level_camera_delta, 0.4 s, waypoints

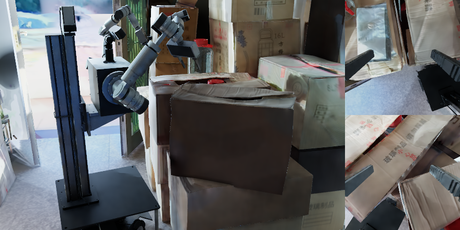R 103 377 1787, 36 81 46, 79 -1 -61, 92. L -129 365 2135, 47 88 3, 4 1 -100, 92. Camera 1395, 0 34 94, 100 0 0

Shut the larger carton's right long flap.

done
